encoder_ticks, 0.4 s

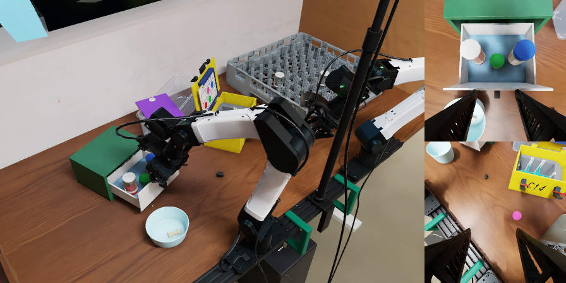R joints 64 41 40 -51 9 11, 127 -73 176, 43 46 -78, 73 -68 0, 69. L joints 17 77 49 -34 0 -1, 307 350 124, 46 16 -87, 31 -95 -1, 59. Camera -356 698 881, 58 -48 -66, -63 -77 0
2772,2513,2503,1471,2156,2178,69,2245,2920,2607,1656,2052,2036,59

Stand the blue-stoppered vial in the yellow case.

2772,2513,2503,1471,2156,2178,70,2244,2950,2652,1637,2054,2034,60
